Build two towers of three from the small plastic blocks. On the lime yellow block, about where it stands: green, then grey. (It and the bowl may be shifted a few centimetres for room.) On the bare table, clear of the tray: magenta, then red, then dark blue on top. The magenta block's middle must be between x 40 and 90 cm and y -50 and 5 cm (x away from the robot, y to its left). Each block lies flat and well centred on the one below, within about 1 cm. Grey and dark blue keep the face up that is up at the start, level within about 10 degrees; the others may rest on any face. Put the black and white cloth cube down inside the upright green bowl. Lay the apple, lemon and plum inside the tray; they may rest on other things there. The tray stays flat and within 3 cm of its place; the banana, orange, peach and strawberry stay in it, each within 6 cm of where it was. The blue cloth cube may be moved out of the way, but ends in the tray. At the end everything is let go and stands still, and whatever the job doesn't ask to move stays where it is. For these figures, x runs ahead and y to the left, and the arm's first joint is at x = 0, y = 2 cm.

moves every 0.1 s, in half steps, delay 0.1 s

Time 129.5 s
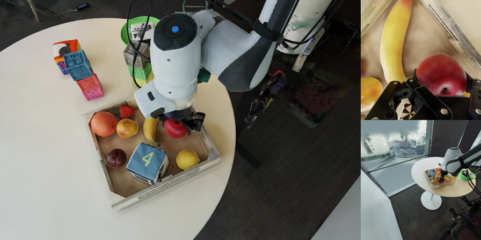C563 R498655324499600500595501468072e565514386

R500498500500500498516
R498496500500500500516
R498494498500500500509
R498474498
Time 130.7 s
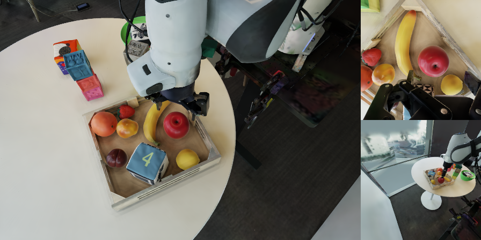C563 R498634325498600501595502468088e574506393

R501510494
R499510494
R499510492
R499510492
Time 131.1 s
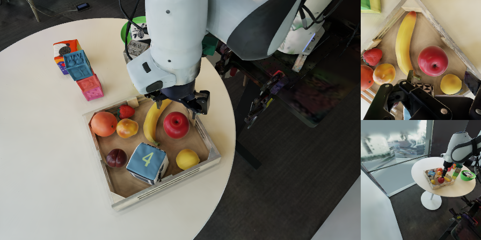C563 R498634325498600501595502468088e575506394

R497506492
R495502491
R493500493
R493498493
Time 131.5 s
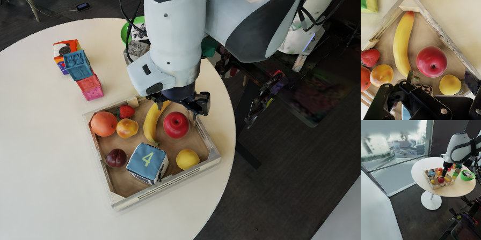C563 R499635325500600501595500468088e574506393

R497498496
hold
hold
hold
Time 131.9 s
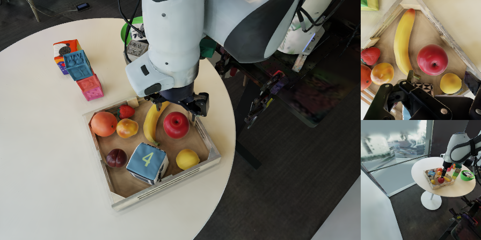C563 R498635324500600500595501468088e574507393

hold
hold
hold
hold
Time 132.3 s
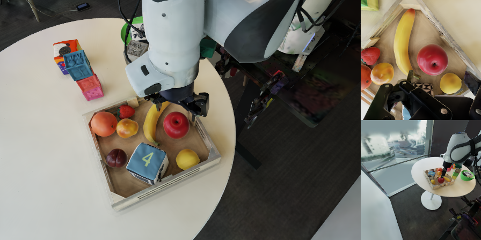C563 R498635324500600500595500468088e574507393

hold
hold
hold
hold
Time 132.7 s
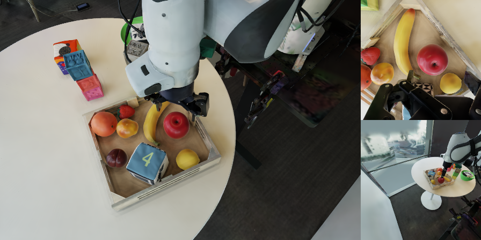C563 R498635324500600500595500468088e574507393

hold
hold
hold
hold
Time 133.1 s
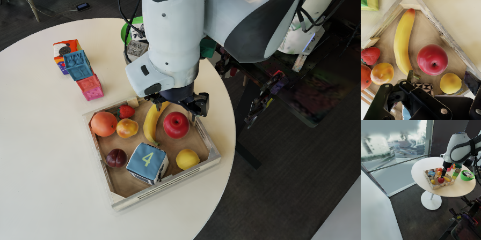C563 R498635324500600500595500468088e574507393

done
